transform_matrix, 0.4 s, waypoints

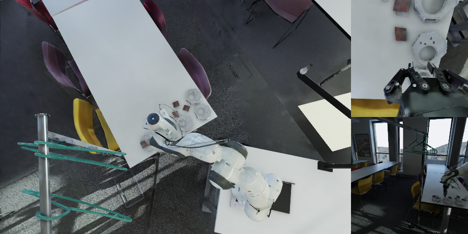R 638 -263 80, -1 0 -100, -71 71 1, 50. Camera 469 -36 1442, 6 -25 -97, -98 -22 0
matrix: -0.707 -0.707 -0.014 0.638 -0.707 0.707 -0.001 -0.263 0.011 0.009 -1.000 0.080; gripper: 0.050

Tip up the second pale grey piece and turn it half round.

matrix: -0.559 -0.829 0.002 0.631 -0.829 0.559 0.003 -0.277 -0.003 0.000 -1.000 0.069
